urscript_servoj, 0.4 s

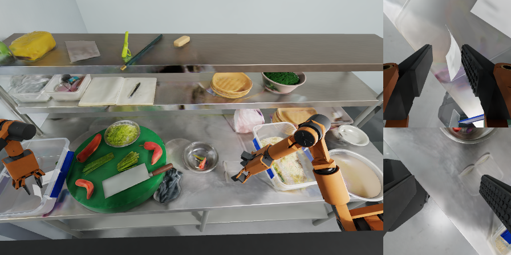R joints 131 -69 -111 -105 49 113 -14, 403 -208 200, 21 28 -94, 79 -61 0, 71. L joints -109 -57 109 -81 -30 105 -63, 401 648 83, -23 16 -96, 78 -57 -28, 35. Torso joints 54. Base. Camera 58 1 853, 66 -4 -75, -3 -100 2
servoj([2.2934, -1.2078, -1.9377, -1.8257, 0.8477, 1.9759, -0.2456]) # right
rq_move(6) # right
servoj([-1.9006, -0.9940, 1.8989, -1.4089, -0.5154, 1.8355, -1.1057]) # left
rq_move(134) # left
set_torso([0.054])
set_base([0.000, 0.000, 0.0000])

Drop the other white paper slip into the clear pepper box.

rq_move(0) # right
servoj([-2.0136, -0.9833, 1.8996, -1.4993, -0.5591, 2.0135, -1.1411]) # left
rq_move(131) # left
